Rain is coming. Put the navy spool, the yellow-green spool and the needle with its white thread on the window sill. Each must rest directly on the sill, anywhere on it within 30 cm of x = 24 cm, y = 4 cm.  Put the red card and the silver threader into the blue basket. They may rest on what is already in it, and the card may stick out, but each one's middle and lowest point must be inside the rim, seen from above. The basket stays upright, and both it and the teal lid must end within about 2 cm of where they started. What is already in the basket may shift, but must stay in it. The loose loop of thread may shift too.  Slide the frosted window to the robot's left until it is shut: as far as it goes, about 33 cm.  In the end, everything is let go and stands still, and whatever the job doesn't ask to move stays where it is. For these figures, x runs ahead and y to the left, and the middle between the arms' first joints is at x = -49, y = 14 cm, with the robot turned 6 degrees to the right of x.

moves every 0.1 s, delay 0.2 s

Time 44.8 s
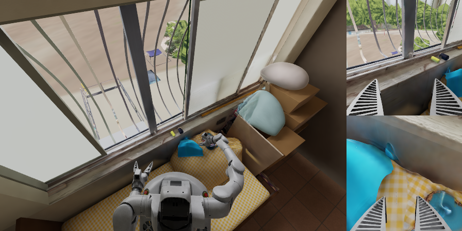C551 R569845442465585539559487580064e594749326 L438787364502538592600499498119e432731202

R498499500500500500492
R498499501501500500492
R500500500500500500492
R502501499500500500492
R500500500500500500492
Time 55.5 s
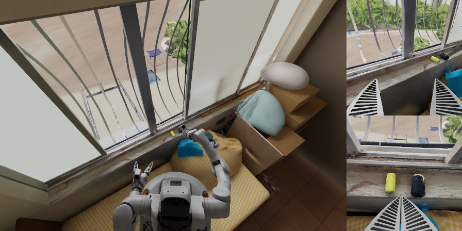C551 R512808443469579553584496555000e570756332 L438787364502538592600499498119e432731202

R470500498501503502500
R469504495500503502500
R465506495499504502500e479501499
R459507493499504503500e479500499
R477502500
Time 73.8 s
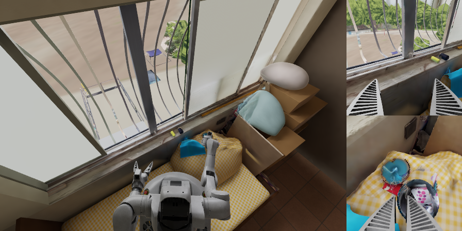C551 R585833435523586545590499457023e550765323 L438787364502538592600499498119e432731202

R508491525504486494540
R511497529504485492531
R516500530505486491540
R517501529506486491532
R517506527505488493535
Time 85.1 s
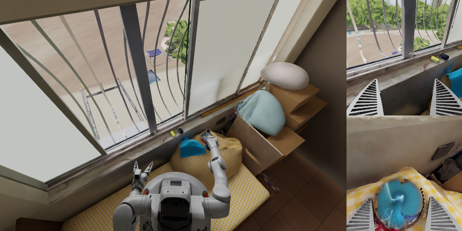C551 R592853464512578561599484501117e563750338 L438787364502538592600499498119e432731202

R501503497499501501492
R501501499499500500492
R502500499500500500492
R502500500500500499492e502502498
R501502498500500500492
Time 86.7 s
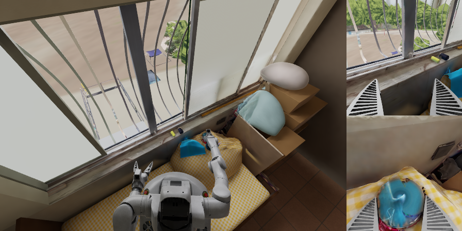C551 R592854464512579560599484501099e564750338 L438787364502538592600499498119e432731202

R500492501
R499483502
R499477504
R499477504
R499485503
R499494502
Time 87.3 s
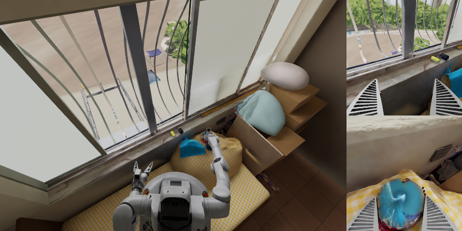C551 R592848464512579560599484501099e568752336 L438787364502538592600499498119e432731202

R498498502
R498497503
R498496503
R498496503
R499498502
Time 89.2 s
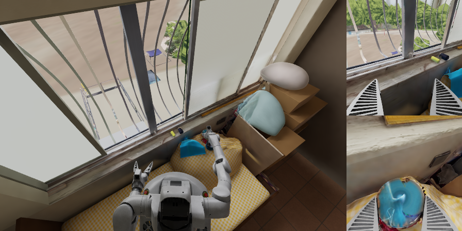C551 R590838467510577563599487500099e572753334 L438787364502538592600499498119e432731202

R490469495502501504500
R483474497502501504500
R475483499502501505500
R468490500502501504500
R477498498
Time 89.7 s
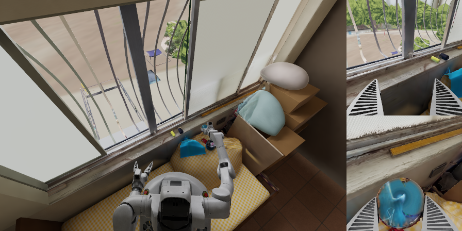C551 R584819468505572569600496497099e577756330 L438787364502538592600499498119e432731202

R475502499500500502500
R470503501501500503500
R469503502501500503500
R470502503502500503500
R466501504502501504500
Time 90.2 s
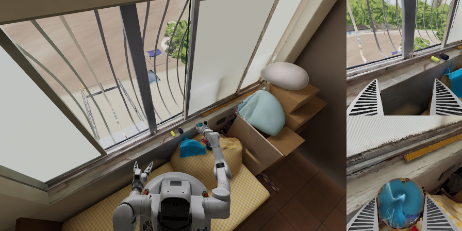C551 R572816470503571571600500496099e572758330 L438787364502538592600499498119e432731202

R470502503501501503500
R469503503501501503500
R471503504502501503500
R473502503502500502500
R479508501
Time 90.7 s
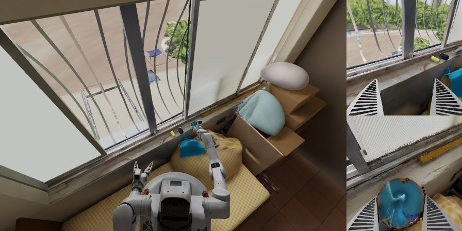C551 R557815473500568573600505495099e564759330 L438787364502538592600499498119e432731202

R483512500
R486510500
R490505501
R493505501
R495506501
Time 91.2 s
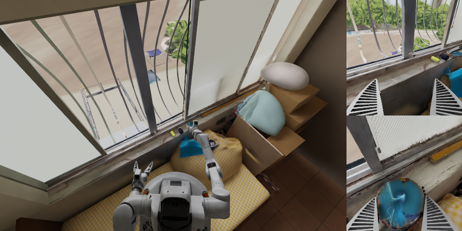C551 R547818475498567574600508495099e558760330 L438787364502538592600499498119e432731202

R496506501
R495506500
R496504500
R497505500
R499506500
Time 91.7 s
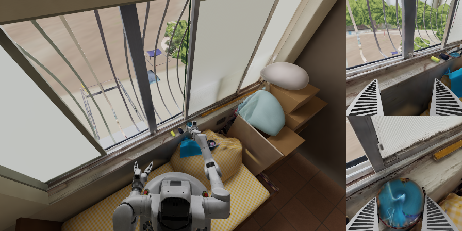C551 R545820475499567574600508495099e556759331 L438787364502538592600499498119e432731202

R499504499500500500521
R499504499500500500521
R500500500500500500513
R500500500
hold
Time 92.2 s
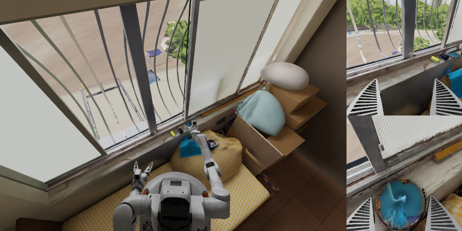C551 R544820476499566575600508495118e556759331 L438787364502538592600499498119e432731202

R501503498
R501503498
R506490493499501500496
R512477488
R524487484496504498492
R533504482494508497492
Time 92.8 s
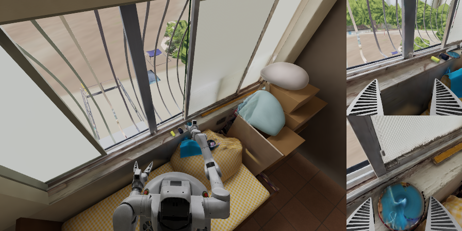C551 R545815476499565576599509494116e556759330 L438787364502538592600499498119e432731202

R527509485494507498492
R524512485494506499492
R529514484494507499492
R526514486495506499492
R522521486495505498492
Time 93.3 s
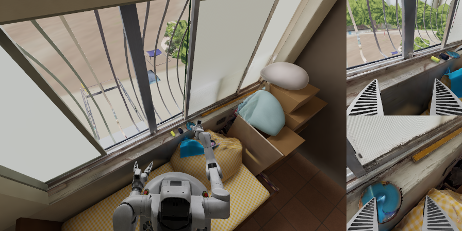C551 R559813469509570570598505482100e558760330 L438787364502538592600499498119e432731202

R524527485495506498492
R522527486495506499492
R520529489496505499492
R519533489497505499492
R519535488497505499492
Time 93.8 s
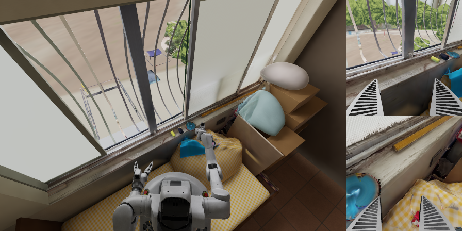C551 R569821464516575564596503472085e558760330 L438787364502538592600499498119e432731202

R516536490496504499492
R512535492497503499492
R509528495498502499492
R505518497499502499492
R502514499499501499492
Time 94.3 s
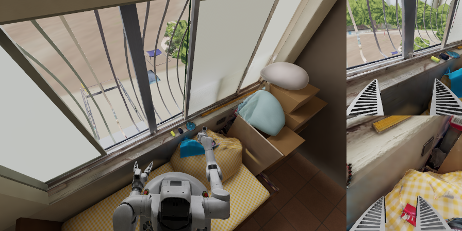C551 R578838460522578559594500465067e557761329 L438787364502538592600499498119e432731202

R499513501500500499492
R500513501500499499492
R500511501500499500492
R500508500500500500492
R501507500500500499492
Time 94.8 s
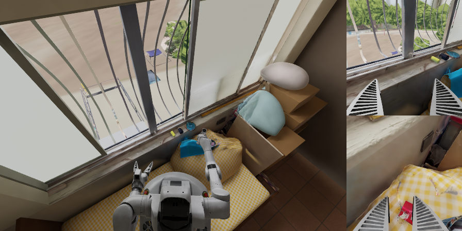C551 R579845460523578558593500464050e556760330 L438787364502538592600499498119e432731202

R500507500499500499492
R500506500499500499492
R499505501500499500492
R499505501500499500493
R501503500
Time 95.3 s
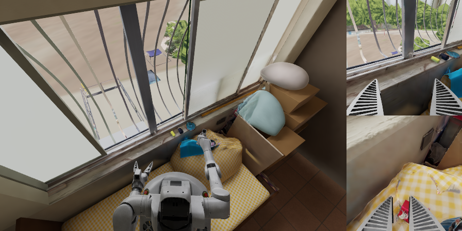C551 R579848460524578558593499463035e556759331 L438787364502538592600499498119e432731202

hold
hold
hold
hold
hold
hold
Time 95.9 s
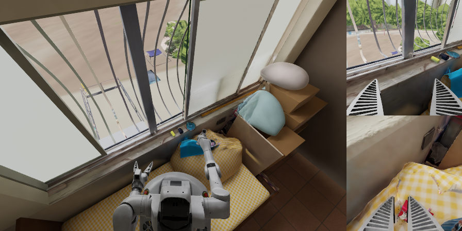C551 R579849460523578558593499463028e556759331 L438787364502538592600499498119e432731202

R500506496497499501495
R499511493495499502495
R499509494495499501492
R499508496497500501492
R498508498499500501494
R499507499
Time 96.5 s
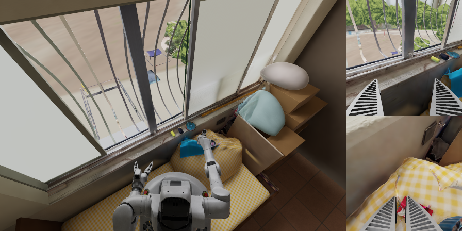C551 R579852458522581554593499464018e555756334 L438787364502538592600499498119e432731202

R500505500
R500505500
R500503500
R500503501
R500503501
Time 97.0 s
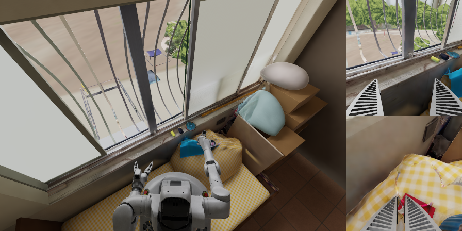C551 R579855458521582554593499464015e555755335 L438787364502538592600499498119e432731202

R500503500
R500504500
R500503500
R500502498
R500502497
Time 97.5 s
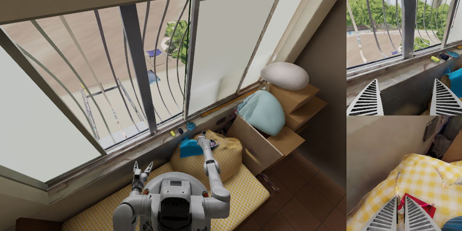C551 R579857458521581554593499464015e554753336 L438787364502538592600499498119e432731202

R500503497
R501505495
R500503497
R500502498
R500502498
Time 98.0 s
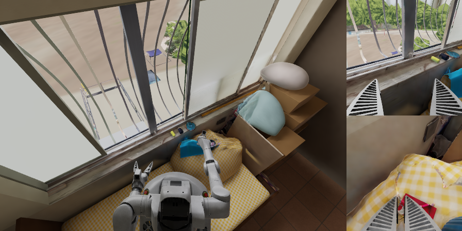C551 R579857459521581554593500464015e554753336 L438787364502538592600499498119e432731202

R499501498
R499501498
R500502499
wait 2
R500500498
hold
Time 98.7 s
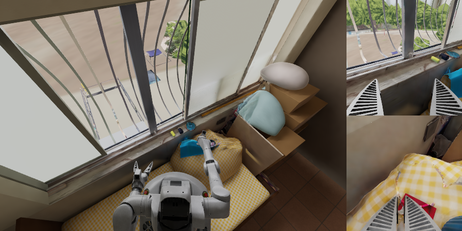C551 R579857458521581554593499465014e554753336 L438787364502538592600499498119e432731202

hold
hold
hold
R501500501
R501500502
R501500502500500499495
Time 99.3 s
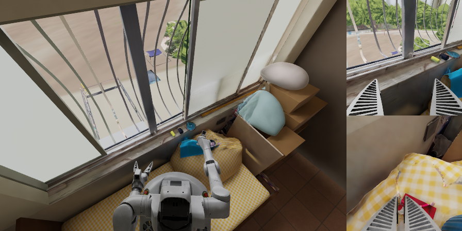C551 R578857458521581554594499465014e554754335 L438787364502538592600499498119e432731202

R501500501500500499495
R500500501500500500495
R499499501500499500495
R499499501500499500495
R498500500500499500495
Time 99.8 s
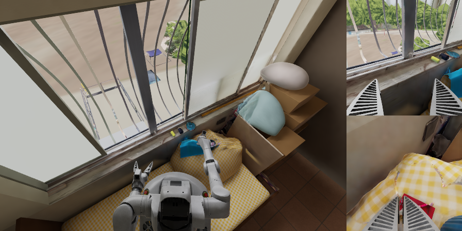C551 R579857458522582554593499464007e553753336 L438787364502538592600499498119e432731202

R498501500
R498501500
hold
R499500500500500500508
hold
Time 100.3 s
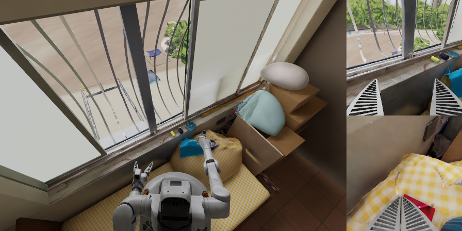C551 R579857458521582554593499464000e554753336 L438787364502538592600499498119e432731202

R499494500
R499488500
R499478501
R498472501
R498481501
R500493501
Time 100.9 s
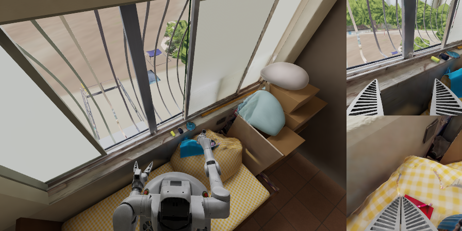C551 R578851458521582553594499465000e555755334 L438787364502538592600499498119e432731202

R502498501
R502497502
R502498502
R502498502
R502498502
R502498502
R501498501
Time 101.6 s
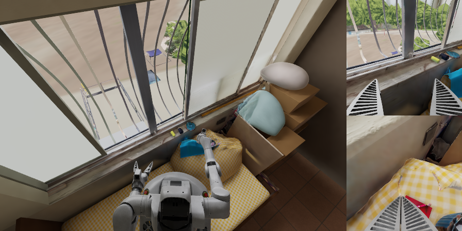C551 R577848458521582553594499465000e556756333 L438787364502538592600499498119e432731202

R500498501
hold
hold
hold
R495500499499492500500
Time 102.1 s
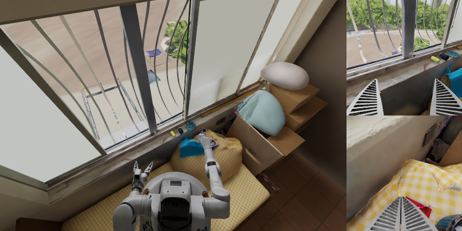C551 R578848458521582554594499465000e557756333 L438787364502538592600499498119e432731202

R489499499498484500500
R490499497498481499500
R492497498498481499500
R492496499498481499500
R493494501498482499500
R495497501499485499500
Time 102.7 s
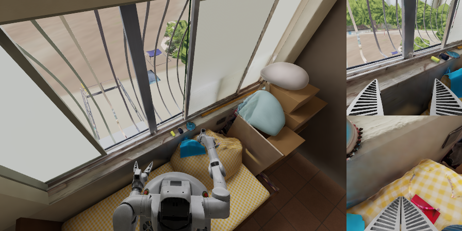C551 R571848457505583555600500492000e563757332 L438787364502538592600499498119e432731202

R497499502499490499500
R498499503500494499500
R497498505501496499500
R497501503501497499500
R497502503
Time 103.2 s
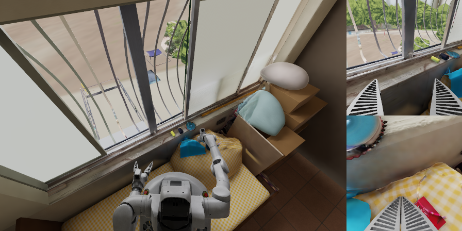C551 R568849457494585552599500511000e568755334 L438787364502538592600499498119e432731202

R496502503500498500500
R495502503
R496500504501498499500
R497498503
R498498503
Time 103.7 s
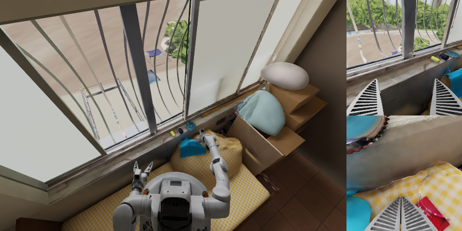C551 R566852457493585552599500514000e567754335 L438787364502538592600499498119e432731202

R499499502
hold
R498498502
R499498502
R499498502
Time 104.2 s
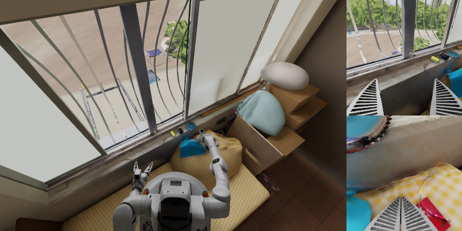C551 R566852457493585552599499515000e567754335 L438787364502538592600499498119e432731202

hold
hold
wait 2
R510499499499500497514
R517498498498501494511
R520498497498502493506
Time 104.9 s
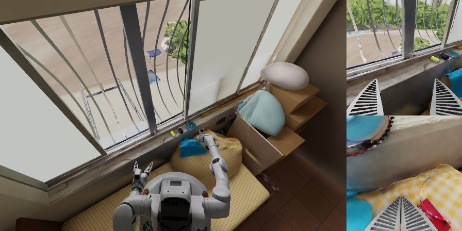C551 R566851458493585553599498516002e567754335 L438787364502538592600499498119e432731202

R512499497499501495500
R508499497499500496511
R511501496498501496511
R512501496498501496507
R509500497499501497500
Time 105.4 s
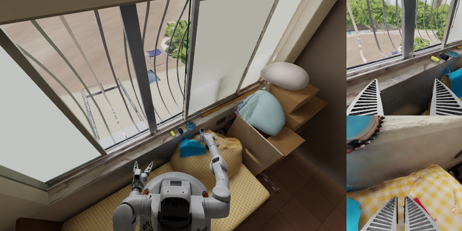C551 R572850457501586551598490514017e567753336 L438787364502538592600499498119e432731202

R507500497499501497500
R508501496
R508501496498500498500
R509501496498500497500
R505500498
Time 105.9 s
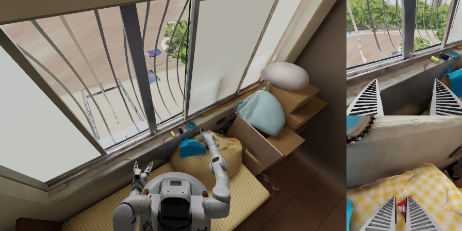C551 R575849457505586550598486513021e566752336 L438787364502538592600499498119e432731202

R502501498
R501501498
R501501498
R501501498
R502501498
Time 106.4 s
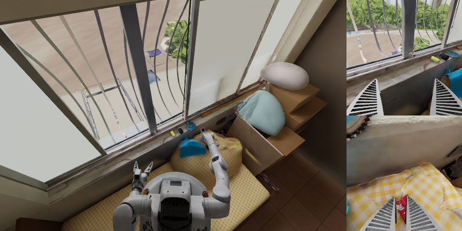C551 R577849456507587549598484514021e566751337 L438787364502538592600499498119e432731202

R502501498
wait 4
R500506499500501500495
R499511499500502500495
R497511501501502500495
R497507503501501500495
R497505503501500501495
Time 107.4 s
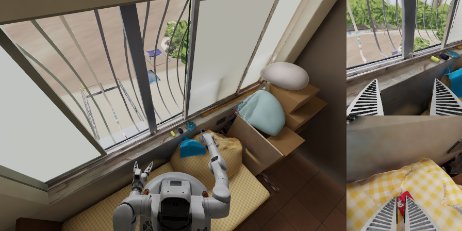C551 R578852455509587548598483512016e565751337 L438787364502538592600499498119e432731202

R497503503
R497504503
R497502503
R497501503
R497502502
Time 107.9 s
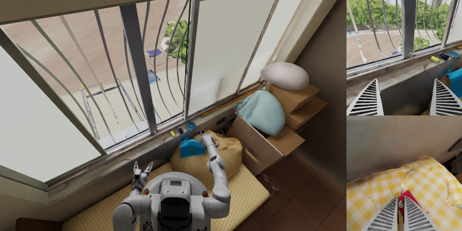C551 R578855455509587548598483511011e562751338 L438787364502538592600499498119e432731202

R497504501
R497505500
R497504500
R498503499
R498503498
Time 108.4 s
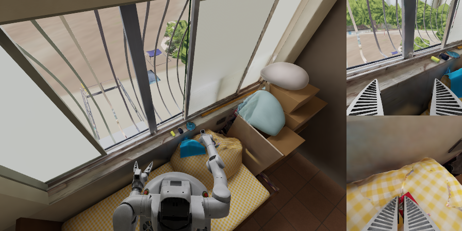C551 R578856456509587549598483511010e561750339 L438787364502538592600499498119e432731202

R498503498
R498504498
R498504498
R498503498
R498503497
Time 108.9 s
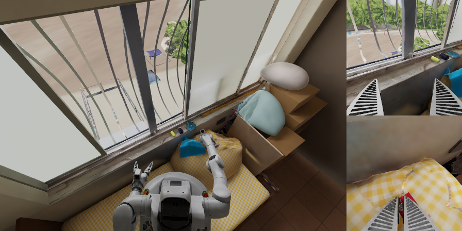C551 R578856456509586549598483511010e561750339 L438787364502538592600499498119e432731202

R498503497
R499503497
R499503497
R499503497
R499502498
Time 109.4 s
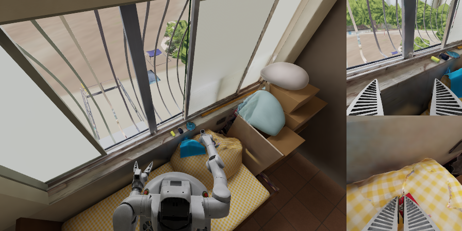C551 R578856456509586550598483512010e561750339 L438787364502538592600499498119e432731202

R499502498
R499502498
R499502498
R499502498500501500495
R499501499500501500495
R500501498499500500495
hold
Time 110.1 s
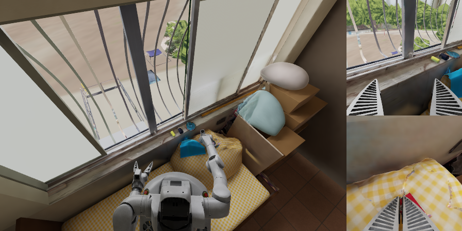C551 R577856456509586550598483511003e560750339 L438787364502538592600499498119e432731202

R500497499
R500493500
R500489501500501500508
R500486502
R498481503
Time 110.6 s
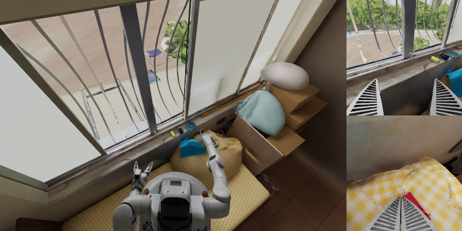C551 R577855456509587548598483512000e561750339 L438787364502538592600499498119e432731202

R497478503
R498485503
R500495501
hold
R501498502
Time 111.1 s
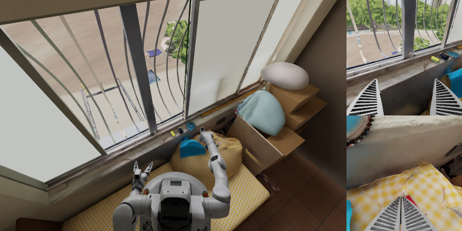C551 R576848456509587548598484511000e564750338 L438787364502538592600499498119e432731202

R501498502
R500497503
R500497503
R500498502
R500498502
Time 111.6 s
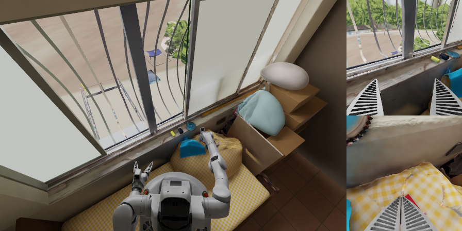C551 R576848456509587548598484511000e564751338 L438787364502538592600499498119e432731202

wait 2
R501502497500501500514
R501504495500503499513
R502507491499503499508
R498507492
R499506493499501500514
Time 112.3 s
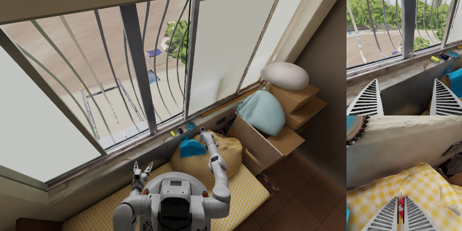C551 R577847457511586549598483508011e564751337 L438787364502538592600499498119e432731202

R500506492499502500514
R500508491499502500508
R500508491498502499500
R499506492
R498504495
